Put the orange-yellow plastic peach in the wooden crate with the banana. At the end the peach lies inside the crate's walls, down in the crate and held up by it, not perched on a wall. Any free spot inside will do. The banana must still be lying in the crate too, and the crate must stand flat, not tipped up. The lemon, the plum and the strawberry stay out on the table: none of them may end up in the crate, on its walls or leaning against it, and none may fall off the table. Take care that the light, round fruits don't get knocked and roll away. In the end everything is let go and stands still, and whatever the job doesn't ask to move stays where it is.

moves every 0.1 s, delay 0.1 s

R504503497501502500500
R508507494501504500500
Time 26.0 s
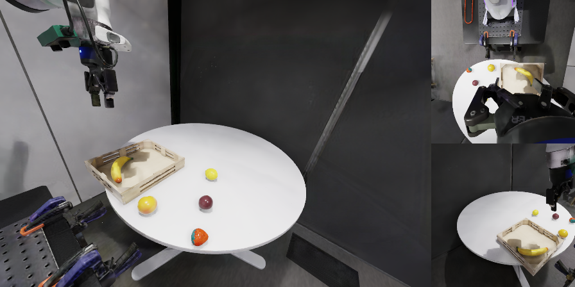C528 R417543365505597475419519556084e378436275

R521517485503509499500
R531525478505514499500
R543536468507519499500
R550544461508522498500
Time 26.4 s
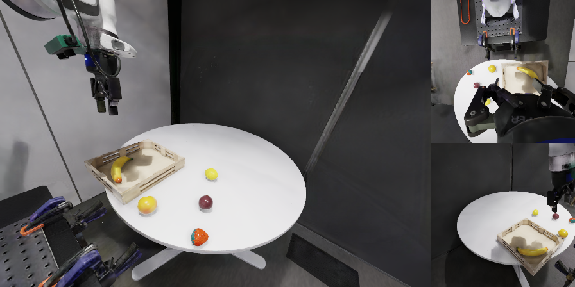C528 R425550361503597478426517565084e379436275

R551550458509525498500
R549553458509526497500
R545558461509526497500
R543562465509526498500
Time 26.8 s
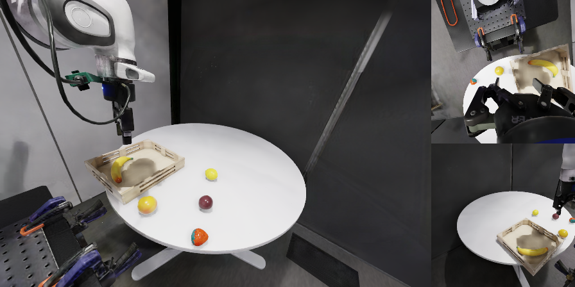C528 R440566348500599487445511583084e383436276

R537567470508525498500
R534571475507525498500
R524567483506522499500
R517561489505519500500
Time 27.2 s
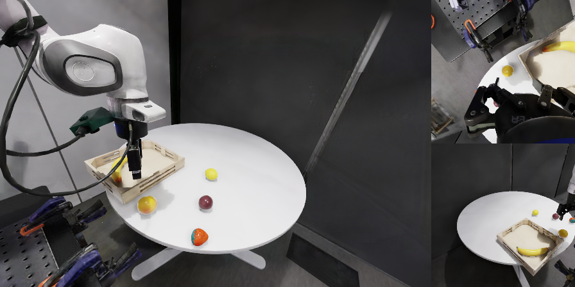C528 R451586339500600496467504594084e393438283

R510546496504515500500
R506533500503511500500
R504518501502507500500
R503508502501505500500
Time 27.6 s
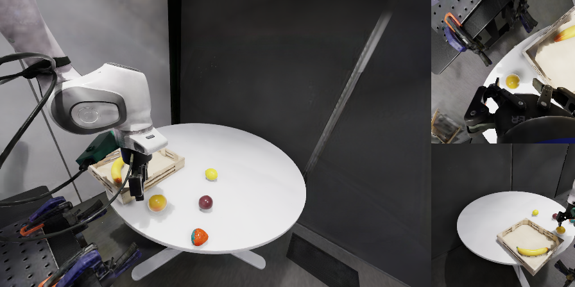C528 R452598337500600499477501597084e403440291

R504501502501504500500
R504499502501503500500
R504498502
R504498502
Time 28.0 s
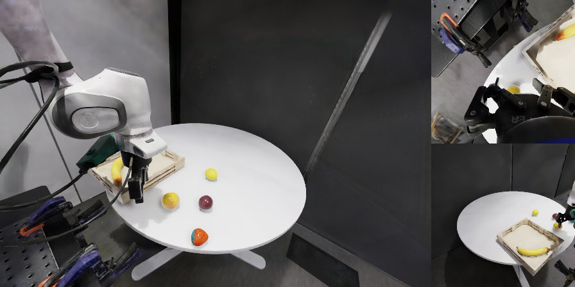C528 R452599338500600499479501598084e404441292

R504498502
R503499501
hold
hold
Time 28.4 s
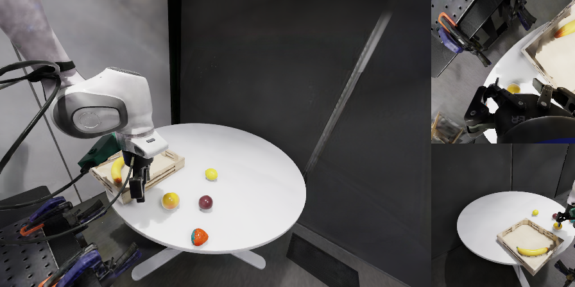C528 R453599338500600500481500598084e404441292

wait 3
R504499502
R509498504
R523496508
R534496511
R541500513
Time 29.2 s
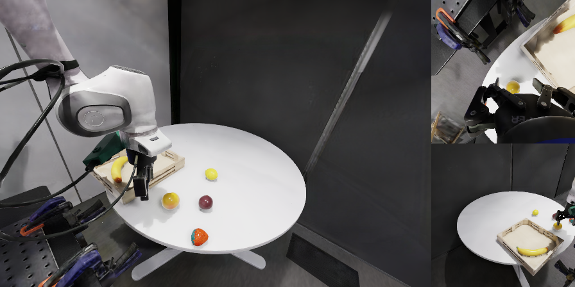C528 R458597340501600501482499598084e406442292

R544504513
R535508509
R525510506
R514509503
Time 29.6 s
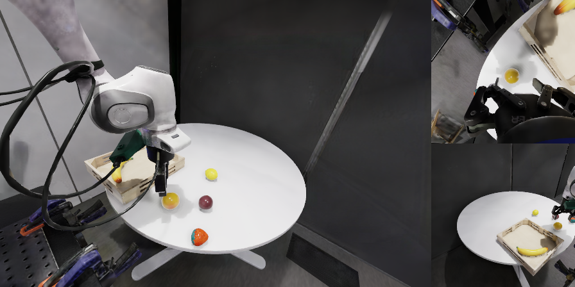C528 R469597344501600501482499598084e411444295

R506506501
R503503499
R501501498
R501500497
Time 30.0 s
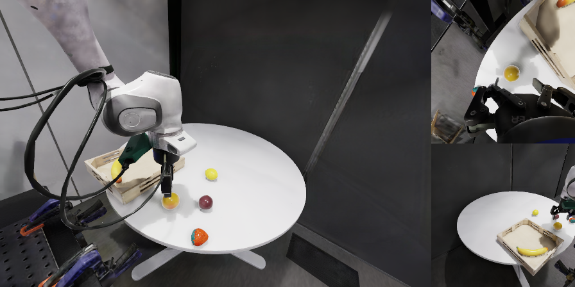C528 R471599344501600501482499598084e413445296

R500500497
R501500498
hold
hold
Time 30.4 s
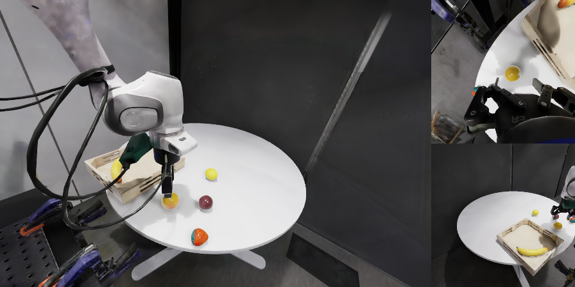C528 R471599344500600500481500598084e413445296

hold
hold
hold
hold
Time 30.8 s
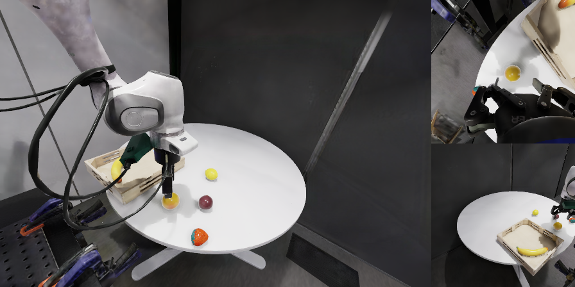C528 R471599344500600500480500598084e413445297

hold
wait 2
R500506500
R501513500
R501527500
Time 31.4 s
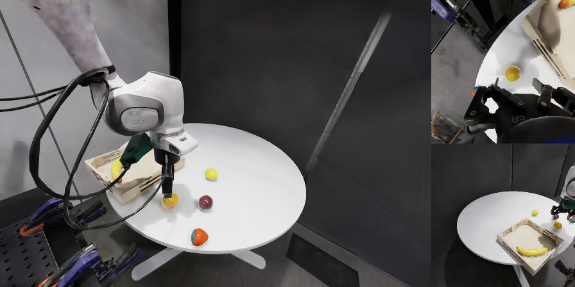C528 R471600343499600499480501598084e415446298

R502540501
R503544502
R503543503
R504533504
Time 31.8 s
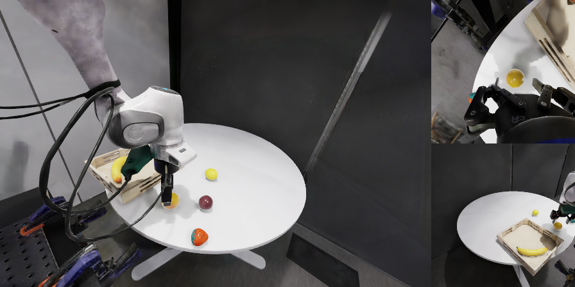C528 R470610343498600499481501598084e420451302

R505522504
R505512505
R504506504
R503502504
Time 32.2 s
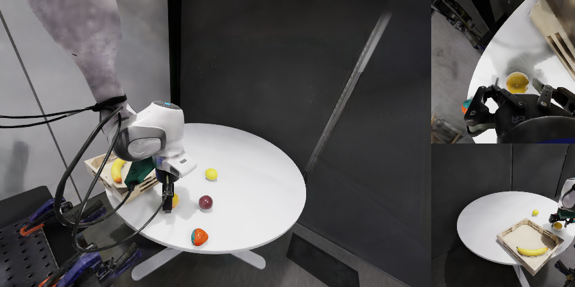C528 R471616343498600498481501598084e424455305

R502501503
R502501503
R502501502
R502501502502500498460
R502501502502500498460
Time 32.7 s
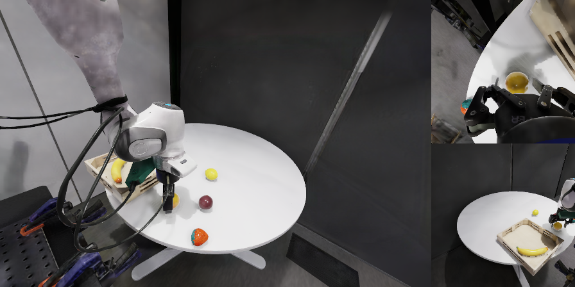C528 R471616343498600499481501598082e425455306

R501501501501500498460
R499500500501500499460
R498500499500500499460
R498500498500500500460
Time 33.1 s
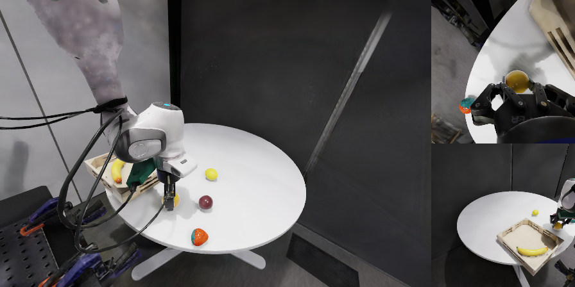C528 R472616344500600500481500598054e425456306

R497495498500500500460
R497490498500500500460
R494475501
R492460503
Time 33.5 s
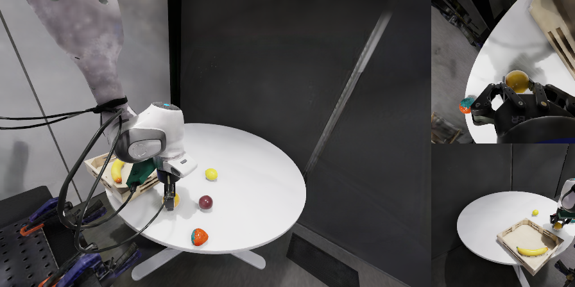C528 R472616344500600500480500598054e424454305

R484448509
R477442513
R474450513
R475462510
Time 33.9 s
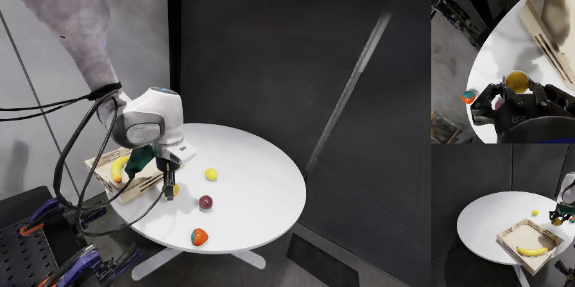C528 R470604349501600501479499598054e418450302

R481476502
R488486497
R492491494
R494492495
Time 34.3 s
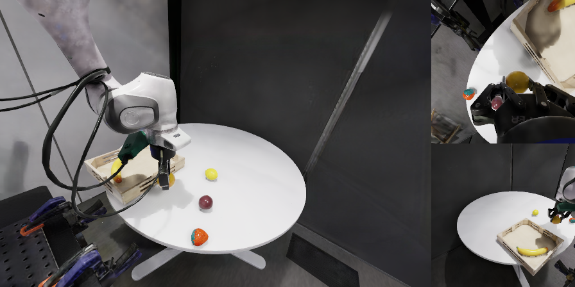C528 R466600351501600501479499598054e412446300

R495492495
R495492496
R496492496
R497493497
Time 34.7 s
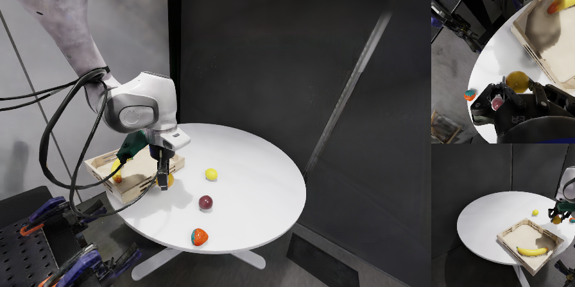C528 R466599350500600500480500598054e412446299

R498495498
R499498499
hold
R501502500
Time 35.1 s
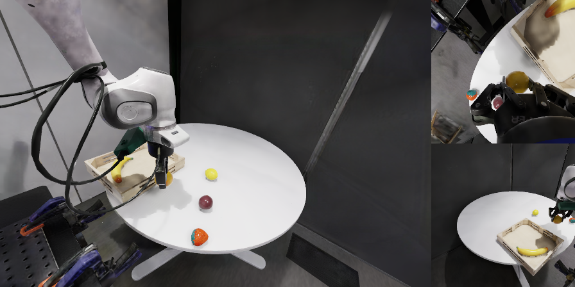C528 R465598350500600500481500598054e410445298

R501502500
R501502501
R501502501
R501502501
R501502501
R501502500
R501502501
R501502501
R501502501
R501502501
R501502501
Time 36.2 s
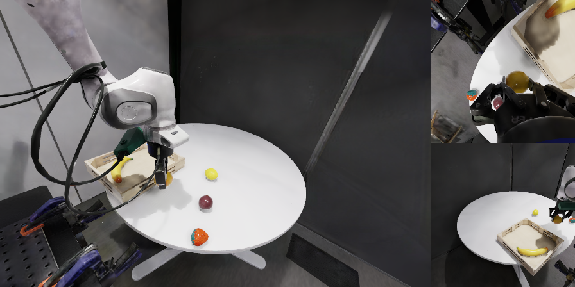C528 R465598350500600500480500598054e411445298

R502501501
R502501501
R502500501
R502500502
R499497505
R495494509
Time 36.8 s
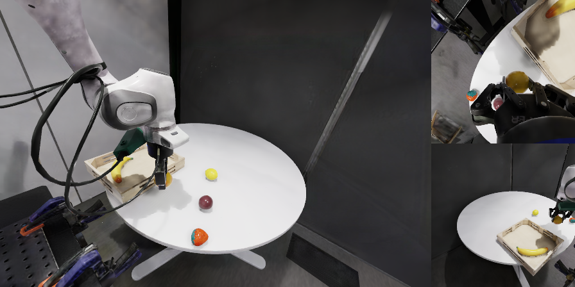C528 R465598350500600500481500598054e410445298

R482488520
R469483530
R453482542
R442483549
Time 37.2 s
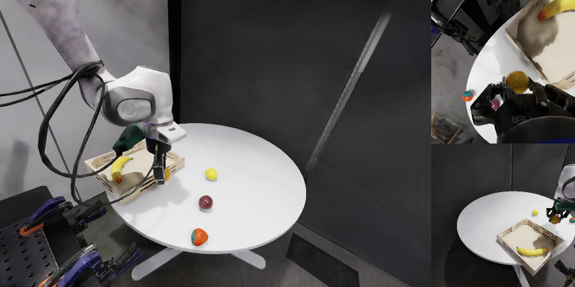C528 R459596358500600501481499598054e408445300

R438493551
R439503550
R448518542
R458532536
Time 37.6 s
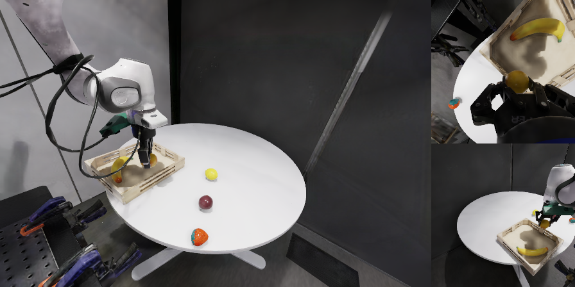C528 R440595374501600501480499598054e405446305

R472542526
R483547520
R492544513
R498538509
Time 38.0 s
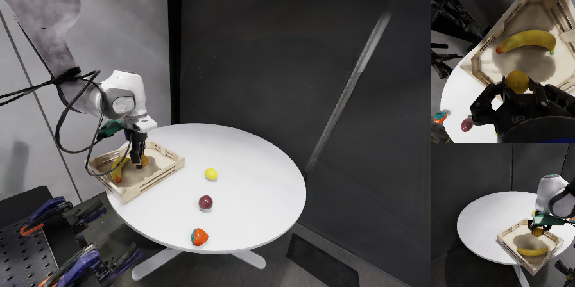C528 R432607381499600500480500598054e407451314

R501527506
R502518505
R502509504
R502504503
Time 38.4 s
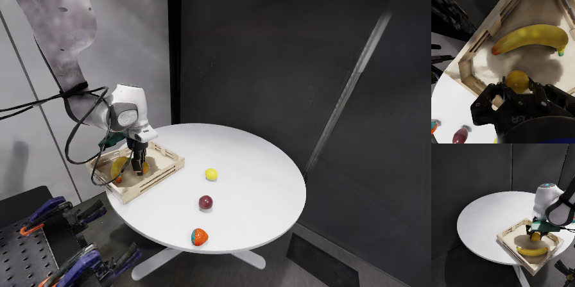C528 R432614382499600500481500598054e410456320

R501501502
hold
hold
hold
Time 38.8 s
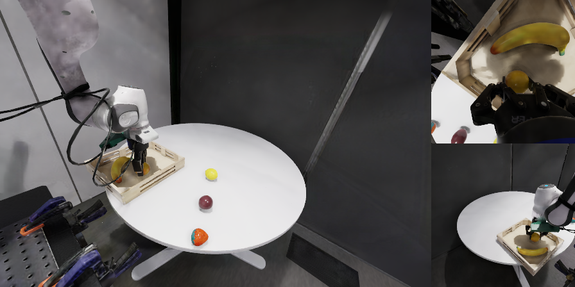C528 R432615382499600500481500598054e410456320

hold
R500499501500500500531
R501499500500500500531
R501499500500500500531
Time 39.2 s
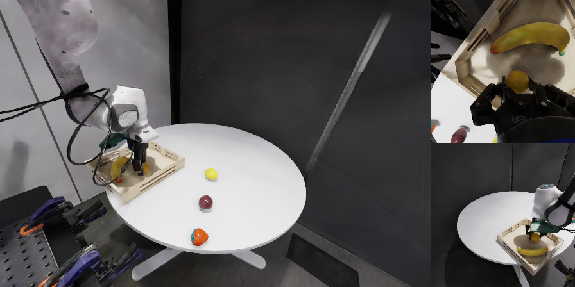C528 R432615382500600500480500598063e409456321

R501499499500500500522
R500491500500500500513
R499484500
R499463499
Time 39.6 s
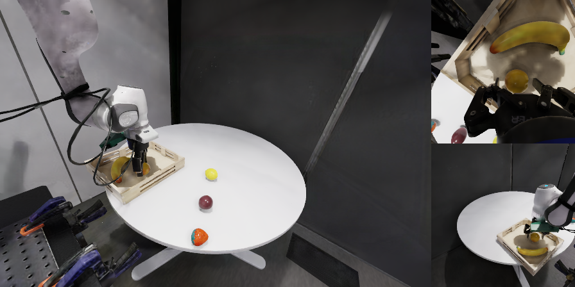C528 R433614383500600500481500598085e408455319

R498444498
R497431495
R495426492
R494439488
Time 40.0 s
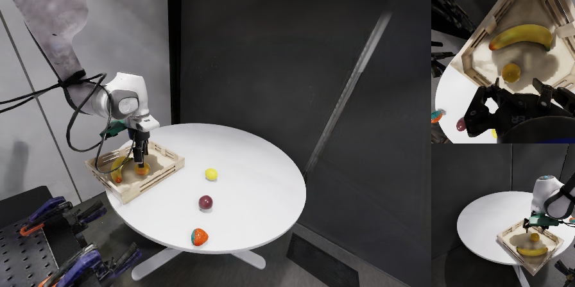C528 R434600386502600501481500598085e405450313

R493454485
R493474484498499502500
R493488485498499503500
R493495487498499503500
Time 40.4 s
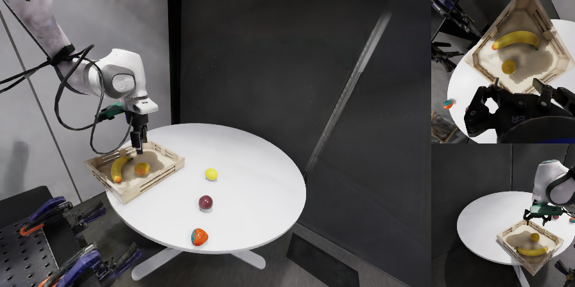C528 R434589385503600501482500598085e400445305

R493497488499499503500
R494497489499498503500
R494496490499498503500
R496496491
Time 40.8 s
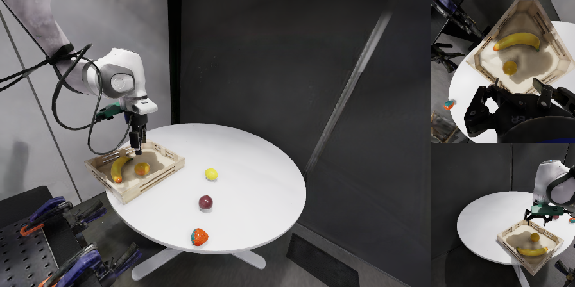C528 R433590384501600500481500598085e400444305

R497495494
R498496497
R499498499
hold
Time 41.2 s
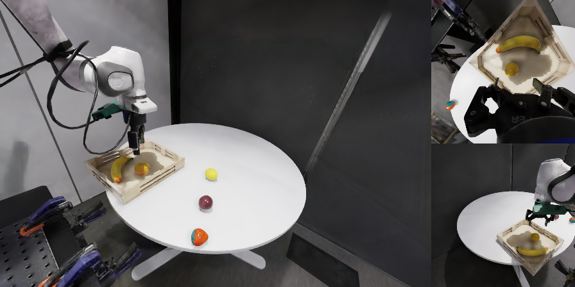C528 R432588382500600500480500598085e399444303

hold
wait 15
R501500502
hold
hold
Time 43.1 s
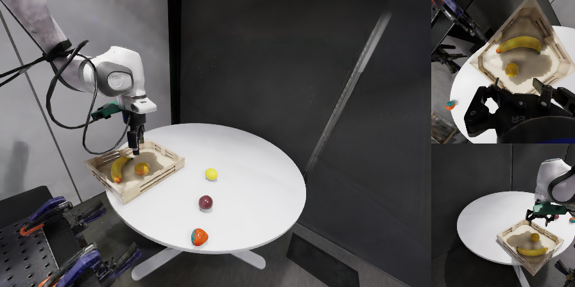C528 R432588382500600499480500598085e399443303

hold
hold
hold
hold
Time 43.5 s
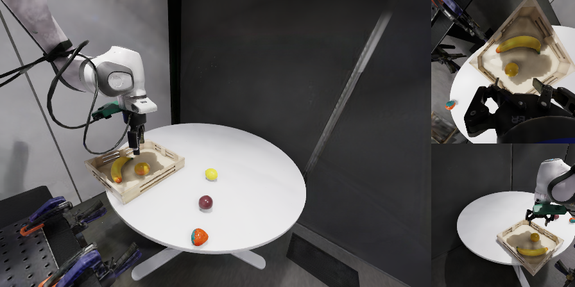C528 R432588382500600499480500598085e399444303

hold
hold
hold
hold
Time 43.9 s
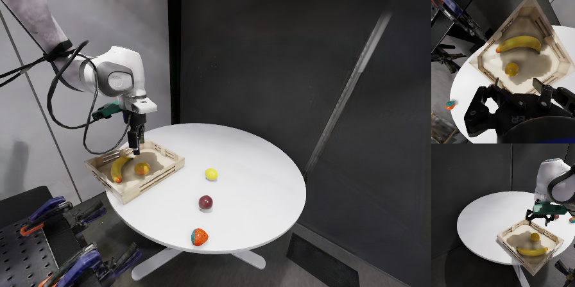C528 R432588382500600499480500598085e399444303

hold
hold
hold
hold
